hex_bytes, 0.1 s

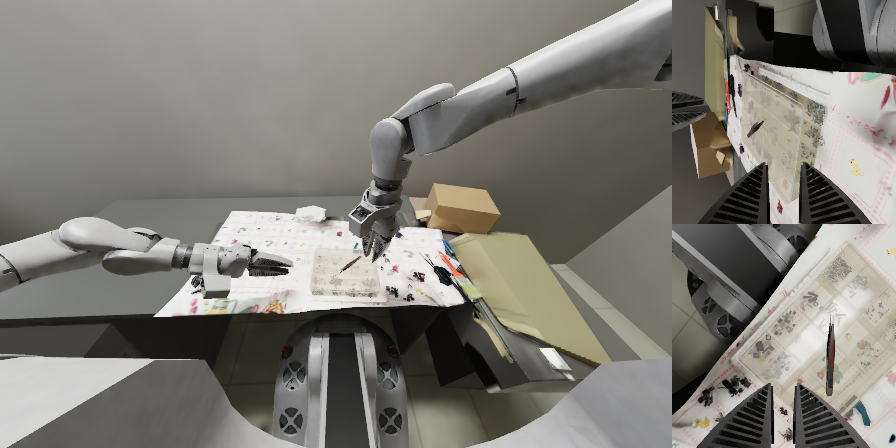R 109 443 358, 0 100 0, -67 0 74, 19. L -149 483 341, 82 52 26, -51 85 -9, 29. Base. Camera 596, 0 67 75, 100 -1 0

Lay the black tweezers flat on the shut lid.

done
